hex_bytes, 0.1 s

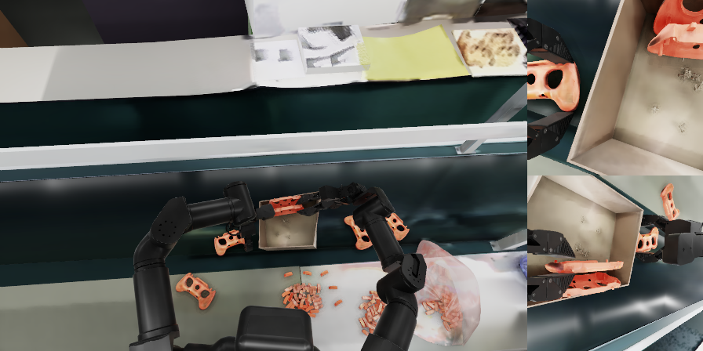R 164 1214 488, -70 72 0, -13 -13 98, 25. L -61 1277 381, -7 100 -3, 32 0 -95, 76. Camera 1287, 1 89 46, 100 -1 0

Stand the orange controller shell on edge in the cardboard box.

7FE8057A1800800800B167FE8007F6800800800895
